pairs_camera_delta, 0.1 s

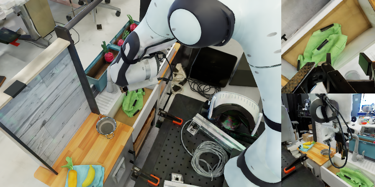R -48 -7 1024, -10 59 80, -91 28 -32, 49. Camera 915, 0 -61 -79

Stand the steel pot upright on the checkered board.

position x=-19 y=+25 z=-32 rotation rx=-1.0 ry=+1.1 rz=+2.3 grip=-1
